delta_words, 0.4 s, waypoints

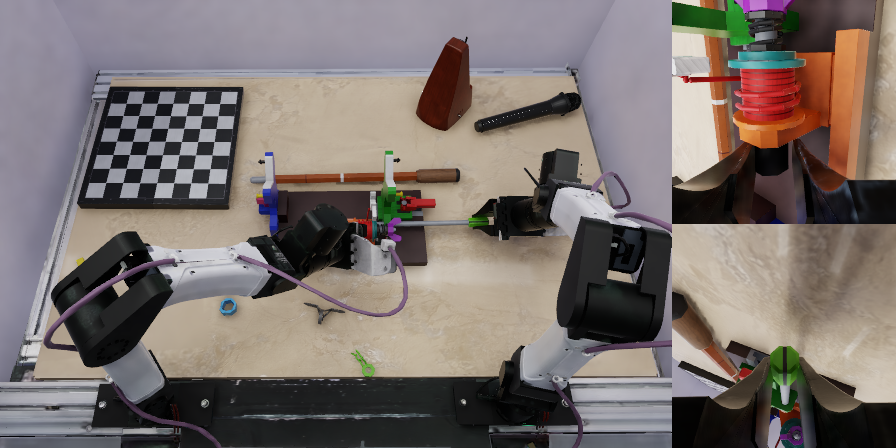R 273 917 498, -25 90 36, 2 37 -93, 18. L 3 884 462, 54 62 57, 1 67 -74, 25. Camera 957, -1 88 48, 100 1 0

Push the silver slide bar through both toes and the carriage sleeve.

R left 53 down 2 near 1 tipleft 1 close 14 L left 25 down 1 near 3 tipaway 1 tipleft 1 close 12
